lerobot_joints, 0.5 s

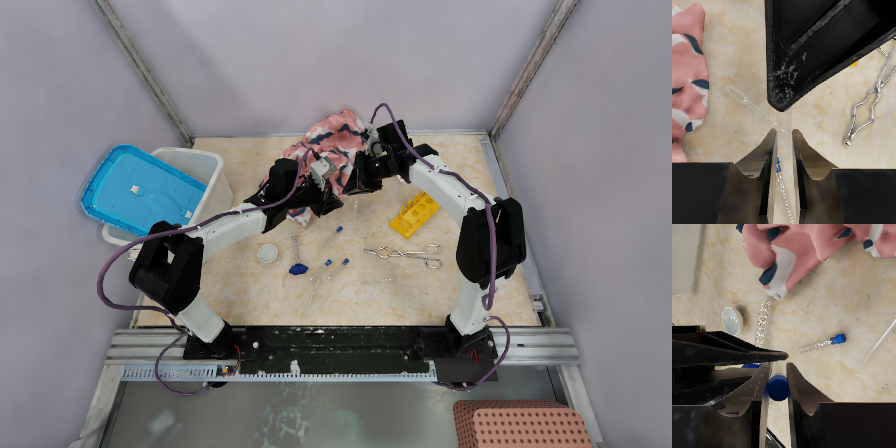R joints 23 107 89 -33 -32 26, 385 -36 170, 28 70 -65, 24 -71 -66, 11. L joints -31 97 60 11 31 3, 361 -8 147, 39 -84 -38, -85 -49 19, 10. Camera -107 -23 859, 48 3 -87, 0 -100 -3
{"right_j1.pos": 23.4, "right_j2.pos": 106.9, "right_j3.pos": 89.5, "right_j4.pos": -33.2, "right_j5.pos": -32.4, "right_j6.pos": 26.3, "right_grip.pos": 13, "left_j1.pos": -30.8, "left_j2.pos": 97.4, "left_j3.pos": 60.1, "left_j4.pos": 11.2, "left_j5.pos": 31.0, "left_j6.pos": 3.1, "left_grip.pos": 12}

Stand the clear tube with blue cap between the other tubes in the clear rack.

{"right_j1.pos": 22.9, "right_j2.pos": 106.3, "right_j3.pos": 89.5, "right_j4.pos": -33.6, "right_j5.pos": -32.5, "right_j6.pos": 25.7, "right_grip.pos": 0, "left_j1.pos": -30.3, "left_j2.pos": 95.3, "left_j3.pos": 58.8, "left_j4.pos": 10.2, "left_j5.pos": 31.2, "left_j6.pos": 3.4, "left_grip.pos": 27}
